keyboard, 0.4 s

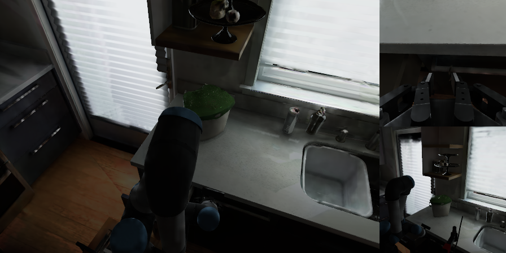R 83 1039 573, 6 75 65, 96 13 -25, 30. Camera 1029, 0 70 71, 100 0 0

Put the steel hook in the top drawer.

> d8 f34 s9 i4 q1 x1
